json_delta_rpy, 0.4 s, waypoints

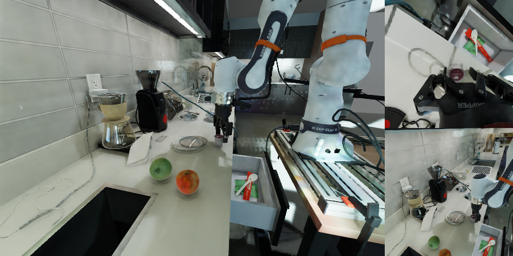R 385 27 37, -1 -1 -100, -50 87 0, 70. Camera 358 720 340, 22 -91 -35, -97 -23 0

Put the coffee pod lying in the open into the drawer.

{"arm": {"position": {"x": 9.1, "y": -1.2, "z": -7.7}, "rotation": {"roll": 0.6, "pitch": -0.7, "yaw": -0.3}, "grip": 0.19}}
